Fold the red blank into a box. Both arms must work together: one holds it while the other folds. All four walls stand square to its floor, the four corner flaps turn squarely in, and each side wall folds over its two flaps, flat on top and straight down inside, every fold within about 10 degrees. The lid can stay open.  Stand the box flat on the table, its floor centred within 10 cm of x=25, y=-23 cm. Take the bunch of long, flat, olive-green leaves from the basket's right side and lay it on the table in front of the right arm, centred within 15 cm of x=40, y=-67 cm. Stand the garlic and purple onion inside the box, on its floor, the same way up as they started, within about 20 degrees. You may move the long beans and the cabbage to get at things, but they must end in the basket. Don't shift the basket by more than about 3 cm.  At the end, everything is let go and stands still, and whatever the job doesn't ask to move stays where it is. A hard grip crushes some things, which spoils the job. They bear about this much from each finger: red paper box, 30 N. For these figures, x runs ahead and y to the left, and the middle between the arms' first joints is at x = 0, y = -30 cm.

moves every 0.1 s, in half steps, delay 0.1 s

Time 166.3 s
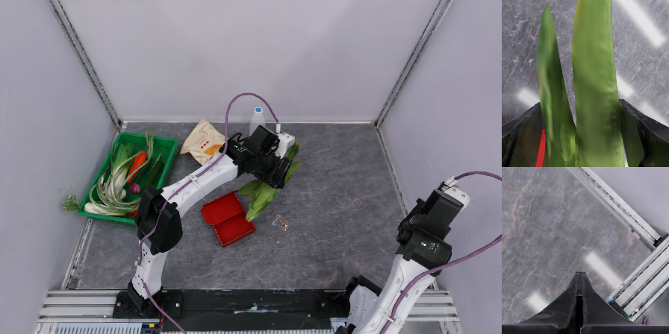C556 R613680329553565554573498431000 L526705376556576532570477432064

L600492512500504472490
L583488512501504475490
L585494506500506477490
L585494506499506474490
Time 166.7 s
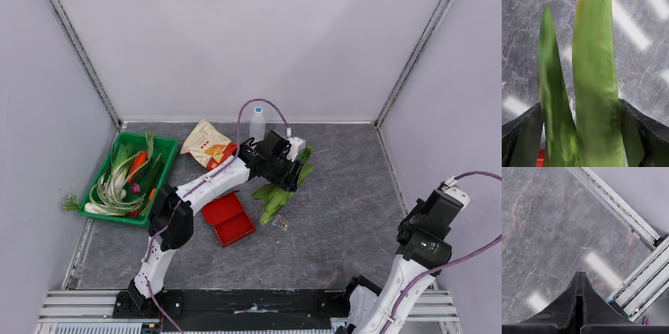C556 R613680329553565554573498431000 L536709375561574528567470432064

L599492510498506471490
L584488508501504475490
L585490506501506475490
L588488505499506474490
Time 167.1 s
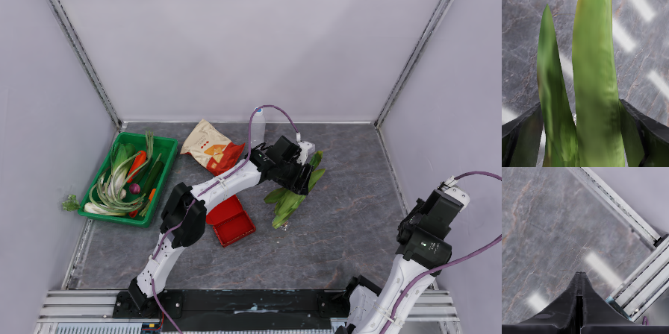C556 R613680329553565554573498431000 L547715375566571524564463433064

L601486511499508469490
L585484509502506473490
L580500503498508476490
L576506501497508477490
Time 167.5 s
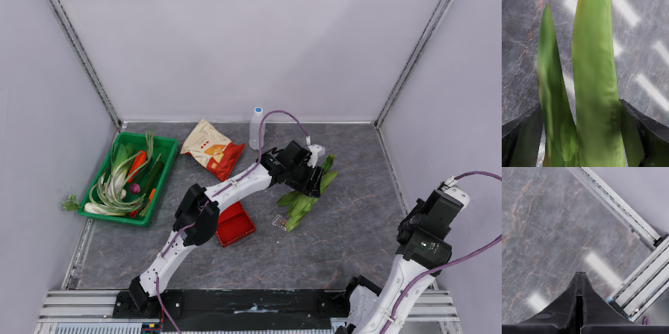C556 R613680329553565554573498431000 L558719374571567521560456433064

L586510507496508475490
L581522516498506476490
L569528520499506478490
L557520525502504480490
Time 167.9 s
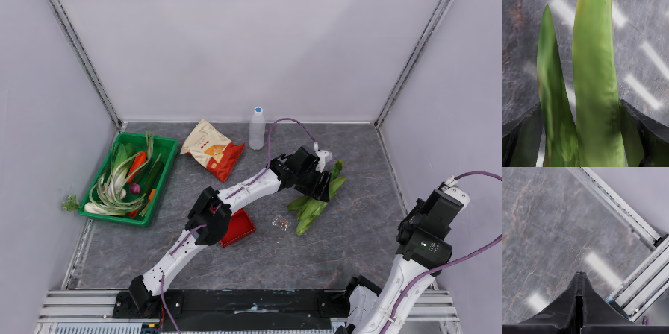C556 R613680329553565554573498431000 L567728375575564516556450434064

L549504527504504481490
L541490524507504481490
L534476520507504483490
L523482516508502486490
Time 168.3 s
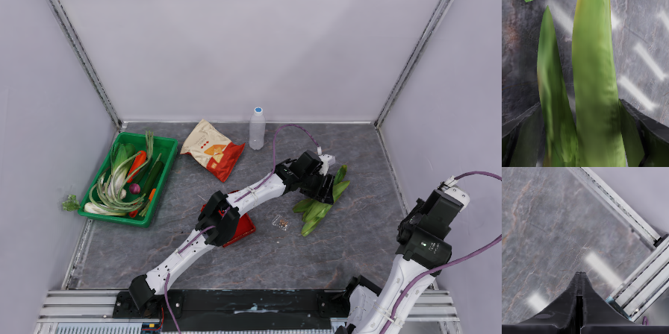C556 R613680329553565554573498431000 L573735377578561514554447435064

L519486516509502489490
L513492510507502492490
L513498510507502492490
L511504509506502494490
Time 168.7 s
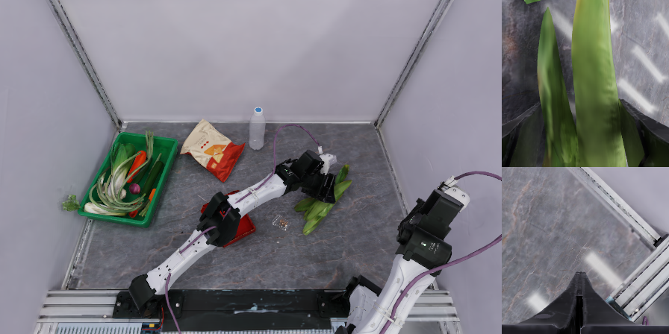C556 R613680329553565554573498431000 L575735378579559515553446434064

L511510509506502494490
L511512509505502496490
L509510508505502496490
L509508508505502496490
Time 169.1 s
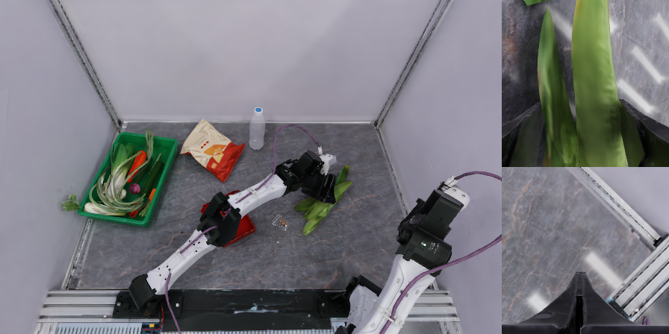C556 R613680329553565554573498431000 L575736378580559515552446434064

L508508507505502496490
L508508507505502496490
L507508509505502496490
L507508509
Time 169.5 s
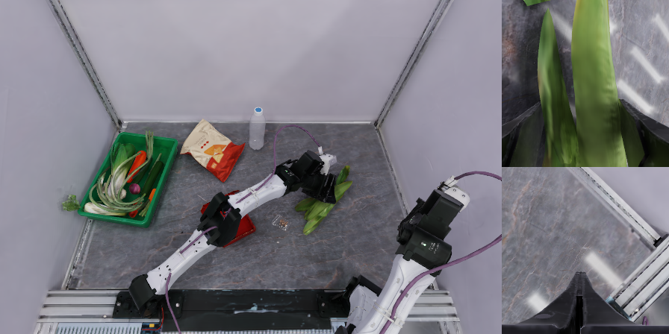C556 R613680329553565554573498431000 L575736378580558514552445434064

L505508508
L500508507
L499508506
L497510505
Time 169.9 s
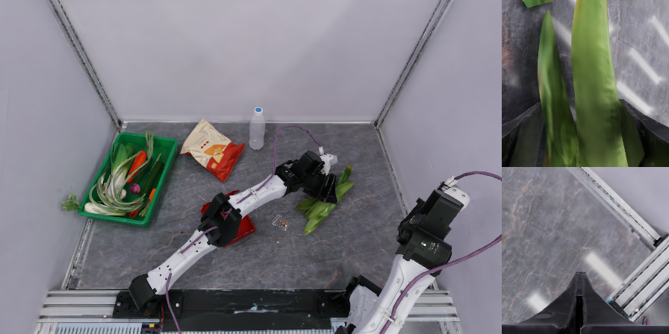C556 R613680329553565554573498431000 L577736378582556514550444433064

L498508503
L496508502
L496508502
L496508502
L497508501
L497508501
L496508502
L496508502
L496508502501500503522
L497508501501500503522
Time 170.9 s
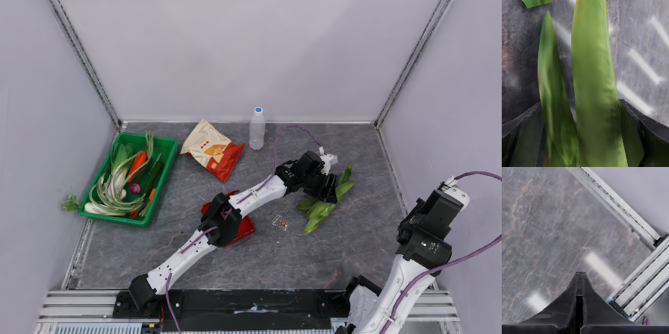C556 R613680329553565554573498431000 L577736378582556514549445433064

L497508501501500503521
L498496496
L495492497
L495492497495498501500
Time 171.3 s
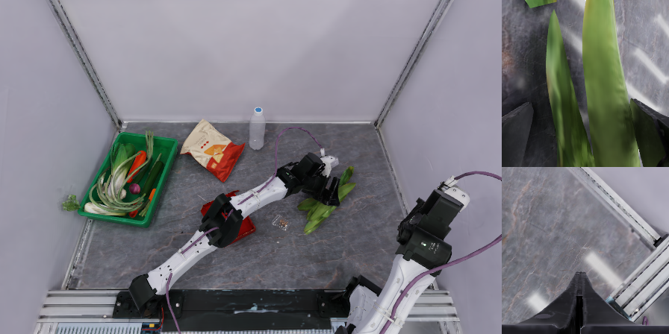C556 R613680329553565554573498431000 L577738378582556515549447430086

L496492495495498501500
L495492497495498501500
L495492497495498501500
L496492495495498501500
L496492495
L498492496
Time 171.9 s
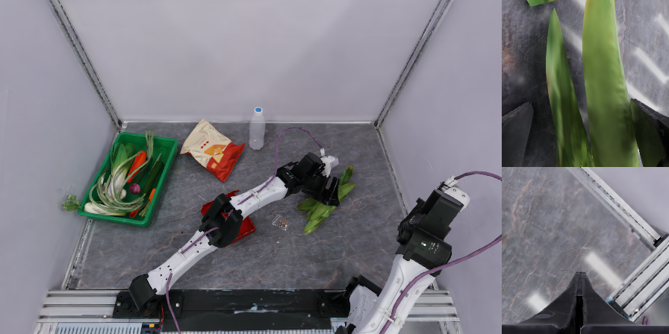C556 R613680329553565554573498431000 L577738378581557515549447431086

L498492496
L498492496
L498492496
L497494498
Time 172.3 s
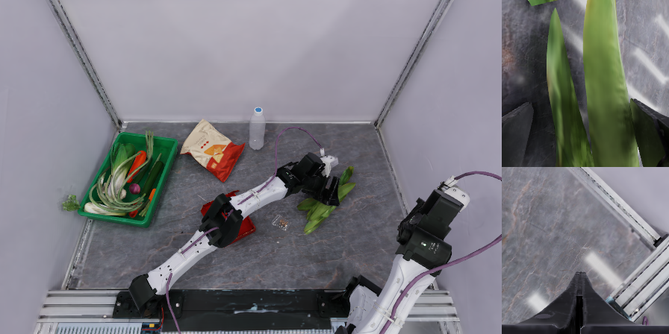C556 R613680329553565554573498431000 L577738378581557515550447431086

L497494498
L498494499
L498494499
L500494500
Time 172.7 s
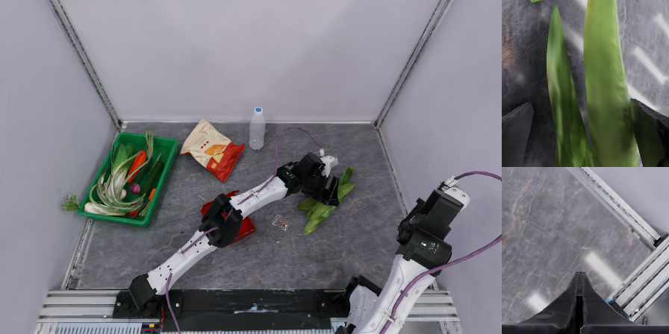C556 R613680329553565554573498431000 L577738378580558515551447432086

L502494501
L502494501
L503494502
L484472507
L469450514500502500500
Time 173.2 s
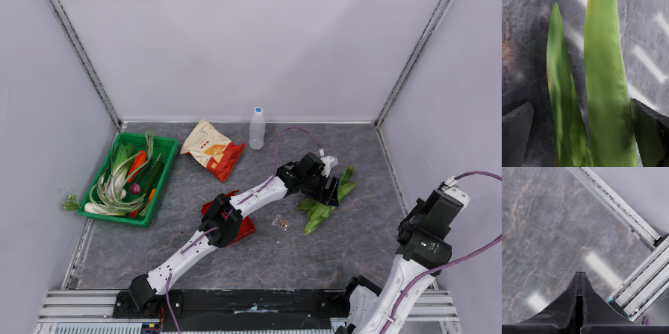C556 R613680329553565554573498431000 L576738377580558514551447433086

L459428515
L462406522504504493500
L451404515513510498500
L440408507518514506500
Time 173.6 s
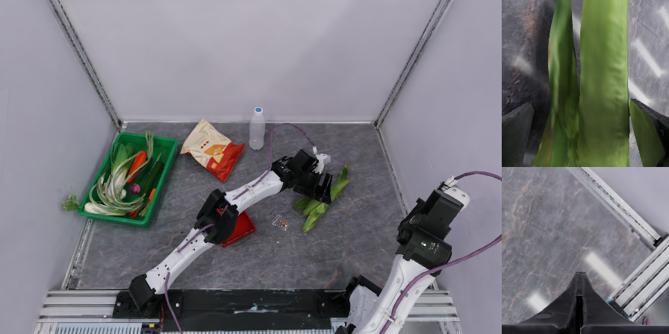C556 R613680329553565554573498431000 L568736379576564512556446438085

L455422501519516504500
L450426505524518507500
L445432511526518511500
L435436512528518516500
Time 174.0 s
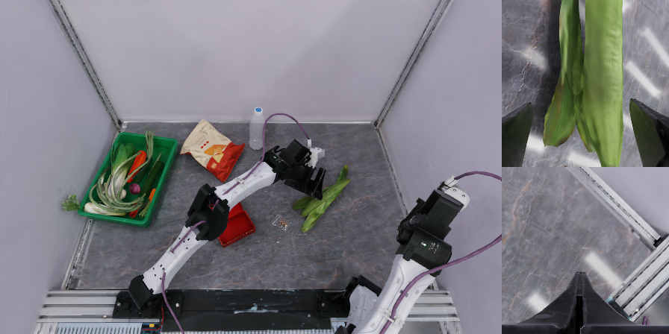C556 R613680329553565554573498431000 L558729378571570510557451434085

L426430519530518520500
L420426522532518521500
L417424523532518521500
L445428523531516511500
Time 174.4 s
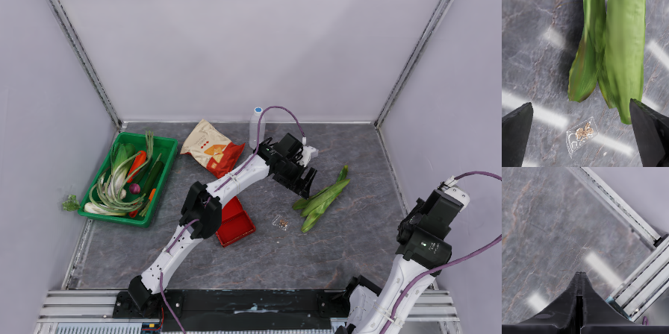C556 R613680329553565554573498431000 L545725378561579509558463428085

L445422526532516509500
L443422526532516512500
L431422527532518517500
L422420533535518519500
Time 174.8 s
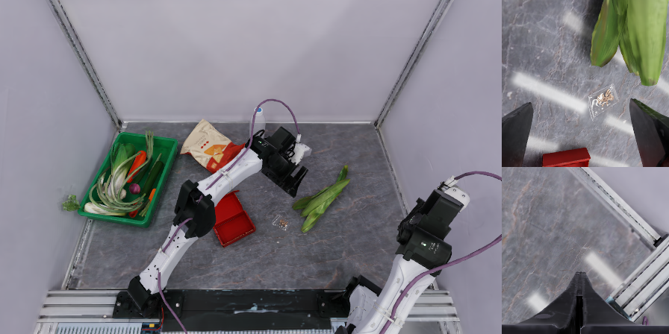C556 R613680329553565554573498431000 L534721379552585510558474423085

L419414538538518518500
L420414537538518518500
L421418528535524516500
L420426518530528516500
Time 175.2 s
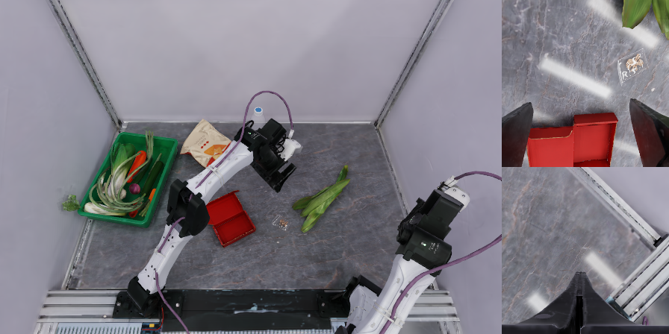C556 R613680329553565554573498431000 L521714381542589515555488417085

L435440512525528513500
L429456514519526511495
L426468519515526509495
L416478525513526510500
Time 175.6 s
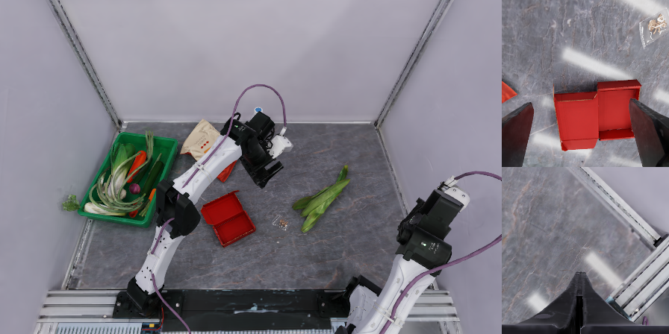C556 R613680329553565554573498431000 L508707381537592516547497412083

L441478525513522505500
L445478523512522503494
L443480518510524503494
L431484515508526507500
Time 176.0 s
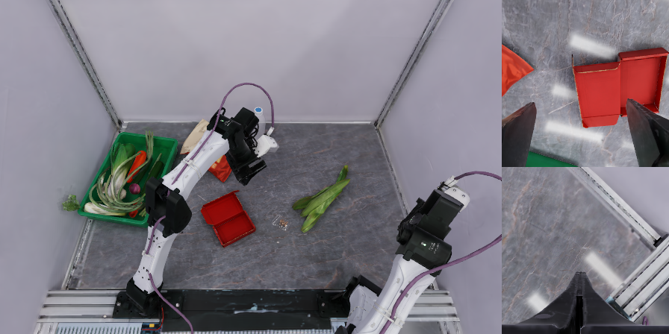C556 R613680329553565554573498431000 L496707383531594513541499409078

L443480518510522503500
L440480518508522502494
L439482517508524502494
L429484518507526504500
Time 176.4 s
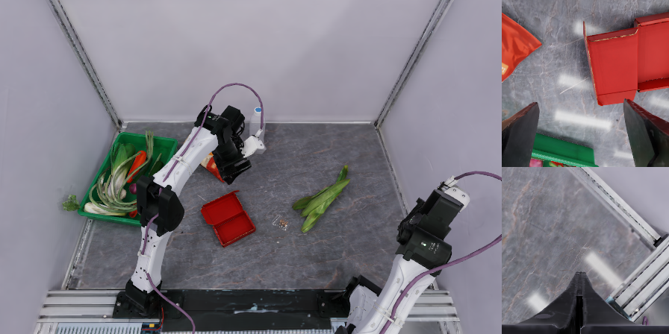C556 R613680329553565554573498431000 L484708384527596509535499406072

L443486518508522502500
L440486518507522504495
L439486517509524505495
L427486517507526509500
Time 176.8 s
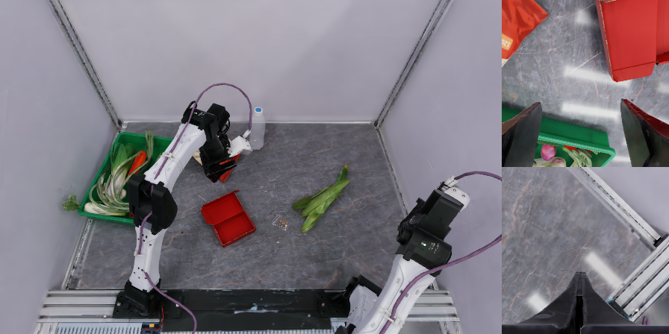C556 R613680329553565554573498431000 L473708385524597505529498404068

L439486517508522507500
L434486521509522508494
L433488523509524508494
L420488525508526510495
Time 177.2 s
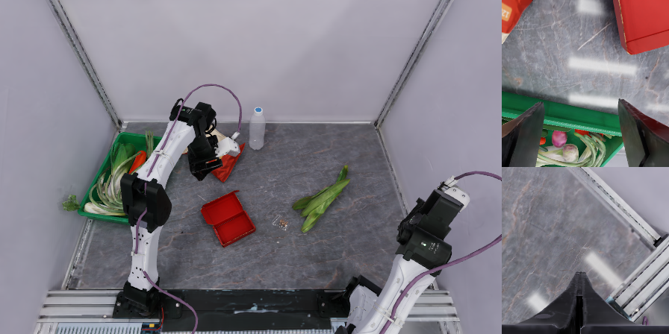C556 R613680329553565554573498431000 L462708386520598502522497403063

L437488523509522508500
L434490526511524509494
L433492528513526510494
L422494530513530510500
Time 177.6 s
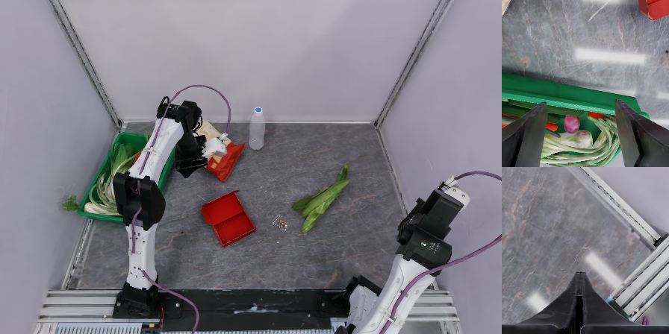C556 R613680329553565554573498431000 L450709388516599501516498401057

L436490530514524508500
L433492523514526508500
L434494514513528510500
L420496509512532512500
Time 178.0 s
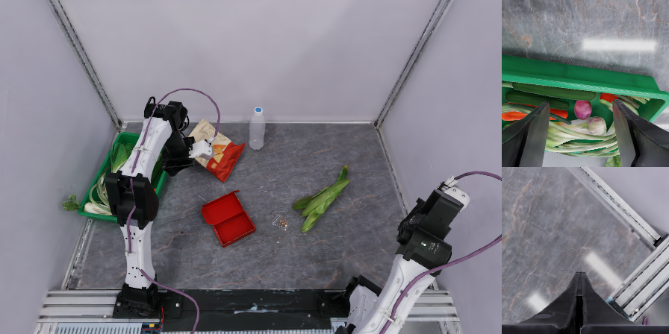C556 R613680329553565554573498431000 L439710389512599499508498400055

L433492519515526509500
L432494520517528510500
L432500518517530510500
L425504514514532511500
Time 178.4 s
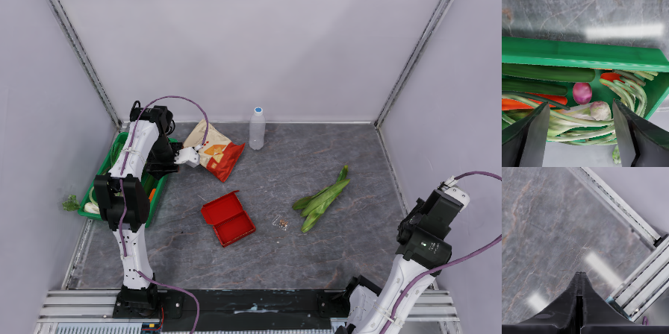C556 R613680329553565554573498431000 L428712386508600496499497400055

L430498519514528511500
L439496520515520509500
L453498516514514508500
L460498509511510504500
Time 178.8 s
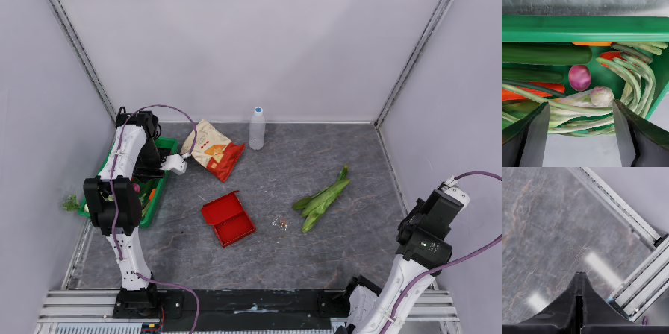C556 R613680329553565554573498431000 L417714384504600496491496400055

L463496511511508504500
L469494514511506504500
L475494515511506504500
L478494517510506503500
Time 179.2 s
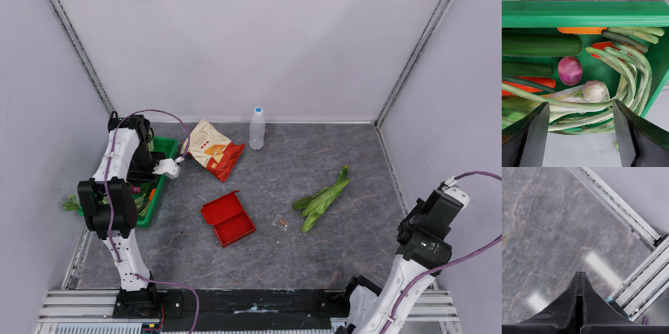C556 R613680329553565554573498431000 L412715381503600495491495401055

L478494517510506503500
L478492517510504503500
L479494516510504503500
L484494516511504504500
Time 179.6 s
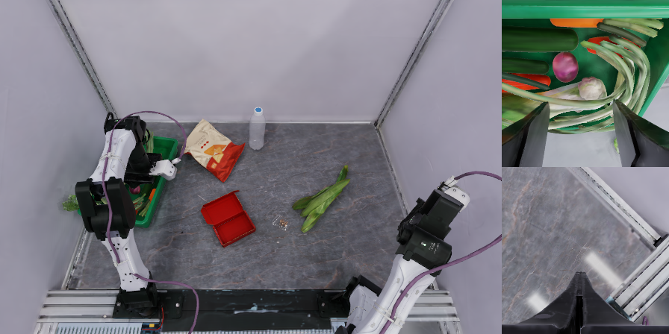C556 R613680329553565554573498431000 L409715380503600494492494401055

L489492519511506504500
L492490521512506503500
L495488525512506503500
L495488525512506503500
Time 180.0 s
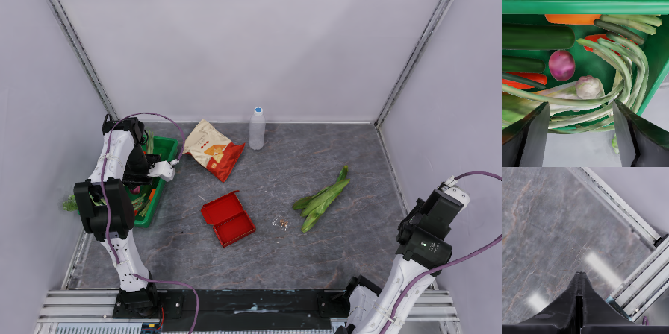C556 R613680329553565554573498431000 L408716379503600494492494400055

L495488525512506503500
L494490522511506502500
L497490517508504502500
L497492512
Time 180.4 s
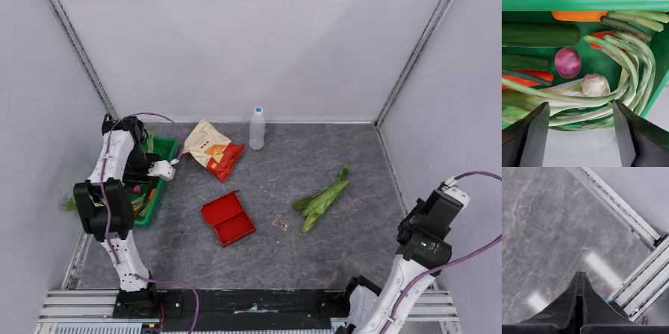C556 R613680329553565554573498431000 L408715381502600497490497401055

L498494508
L499494506
L500496504
L501496503
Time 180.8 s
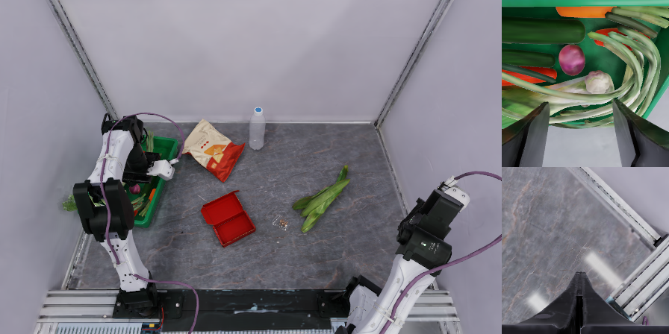C556 R613680329553565554573498431000 L407715382501600499489499401055

hold
hold
hold
hold
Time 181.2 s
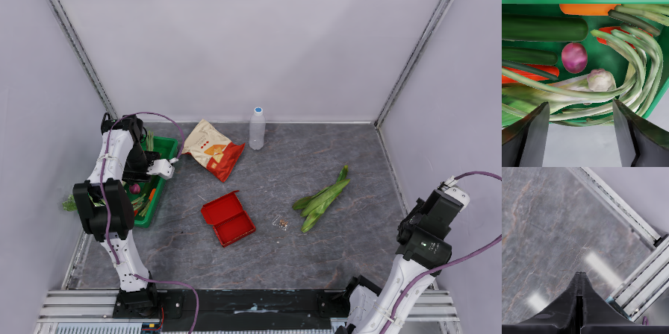C556 R613680329553565554573498431000 L407714383501600500489500401055

hold
L498502499500484496500
L494504503501468494500
L490504506503454490494
L490510506504444486494
L494518503502440485493
L497526505501438482500
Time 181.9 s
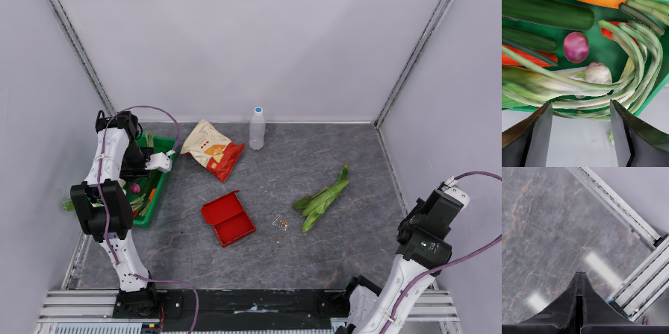C556 R613680329553565554573498431000 L405711383502600505507504400049

L498530508501438482495
L497530512502438480500
L495530516502438480495
L494528518502438480500
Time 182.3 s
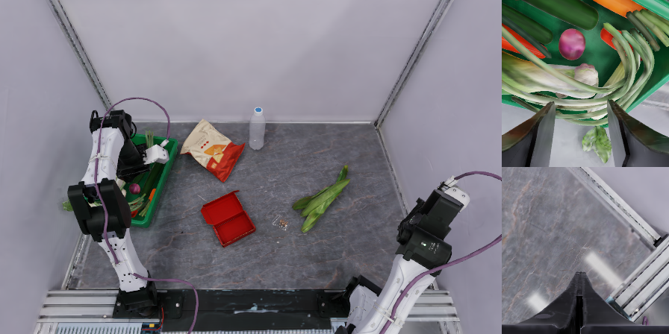C556 R613680329553565554573498431000 L403712383505600508533506406044

L496528519504438481495
L496528519504438481500
L496528519505438480495
L493528519505438480500
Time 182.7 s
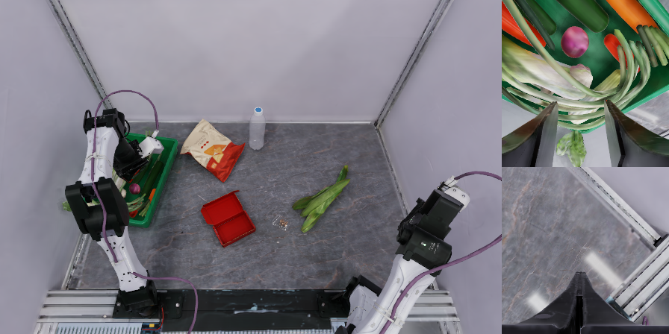C556 R613680329553565554573498431000 L401712384507599513558506419039

L492528521505438480495
L491526523507440481500
L493526524507440481495
L493526524507442481500
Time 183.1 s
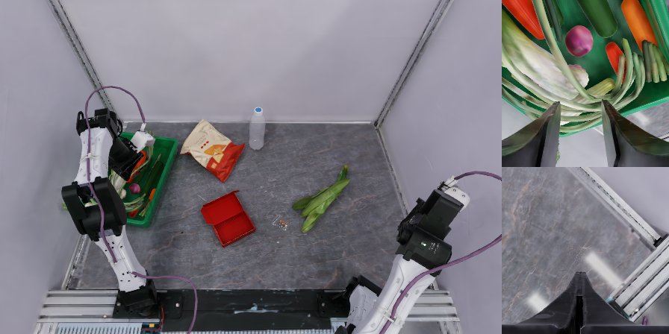C556 R613680329553565554573498431000 L398712384508598518578505438034

L491526520505452484494
L488528516504460486500
L492528514503472488500
L497528512500482488500
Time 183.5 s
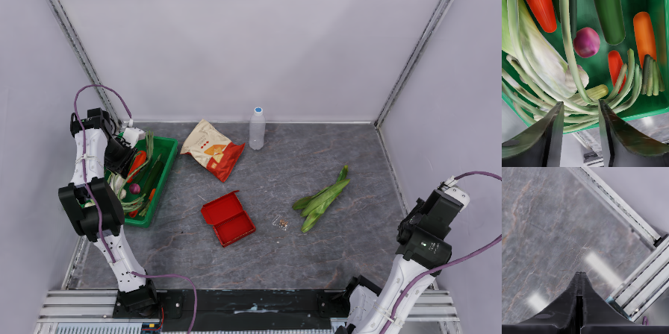C556 R613680329553565554573498431000 L396712385507597523590504456029

L502528513499488490500
L506530513498494492500
L506528513498494492500
L505530512498496492500
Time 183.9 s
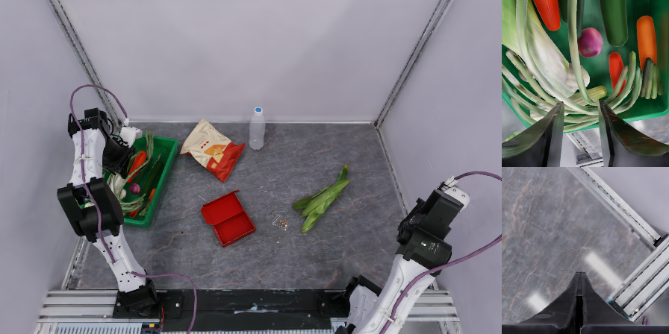C556 R613680329553565554573498431000 L395712385507597524592503461029

L506526510500496493500
L502516508
L502506504
L501504498
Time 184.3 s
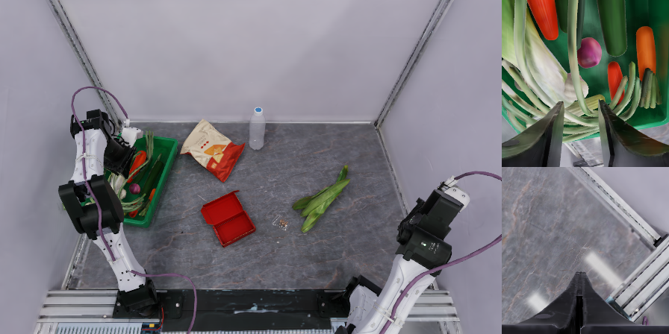C556 R613680329553565554573498431000 L396715387509597524593501462029

L501504494
L500504493
L500502493
L499498497
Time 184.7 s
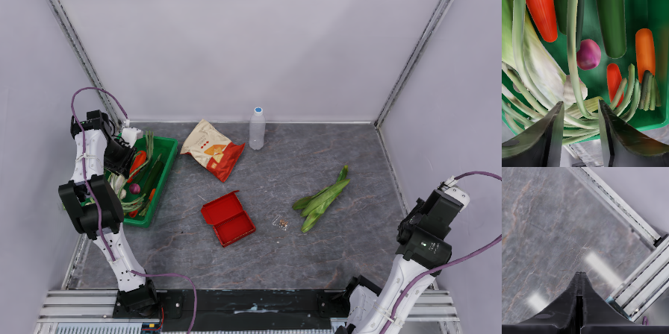C556 R613680329553565554573498431000 L396716387510597524593500463029

hold
L501496498
L501496498
hold
L501496498
L495518504
L491536507
L488550509503502502500
L485550514
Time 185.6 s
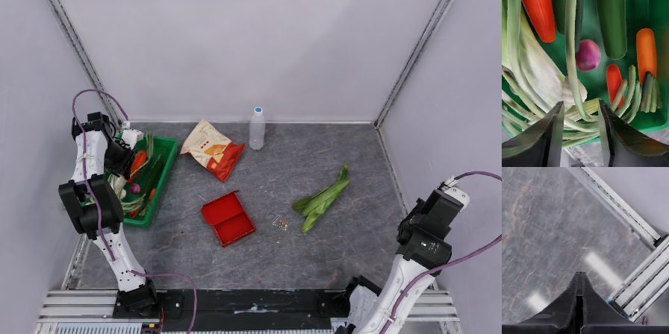C556 R613680329553565554573498431000 L396719386510597523593499463029

L484540516505500503500
L488530521507502504500
L492530521
L496532514
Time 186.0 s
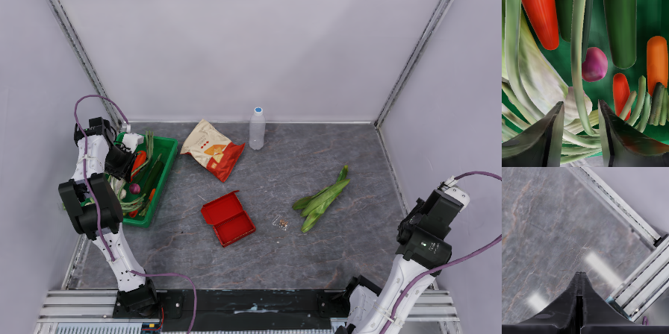C556 R613680329553565554573498431000 L395724387509596525593500464029

L498532511499502502500
L500532507
L502534504496504500500
L502532504496504500500
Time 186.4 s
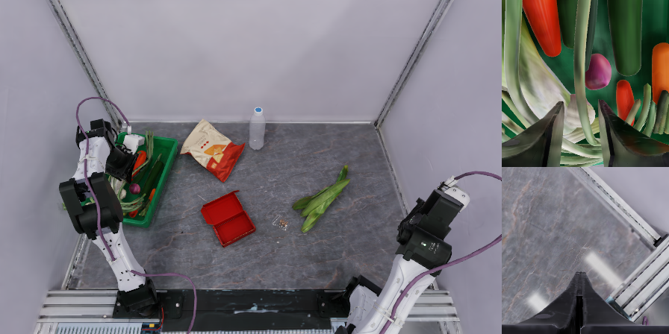C556 R613680329553565554573498431000 L394726388509596526593501464029

L502526504
L502522504
L502518504
L502516504
